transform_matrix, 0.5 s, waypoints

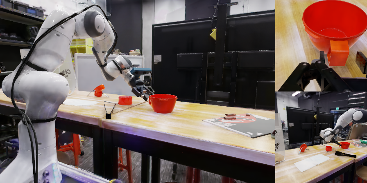R 556 -179 56, -35 -78 -51, -92 40 1, 60. Camera -390 -576 243, 88 45 -14, 45 -89 1
matrix: -0.194 -0.917 -0.348 0.556 -0.475 0.398 -0.785 -0.179 0.858 0.013 -0.513 0.056; gripper: 0.060

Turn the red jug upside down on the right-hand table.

matrix: -0.187 -0.925 -0.332 0.554 -0.464 0.381 -0.800 -0.189 0.866 0.004 -0.500 0.056
